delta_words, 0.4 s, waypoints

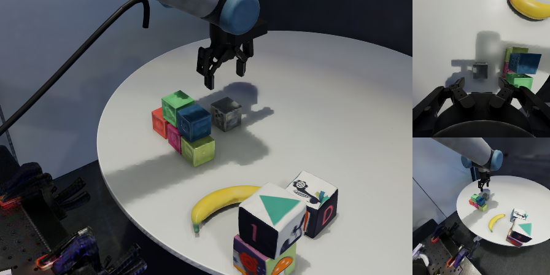R 43 593 974, 0 100 -1, -78 0 -63, 85. Camera 719, 0 62 79, 100 0 0

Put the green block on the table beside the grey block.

R left 110 down 1 near 54 close 1
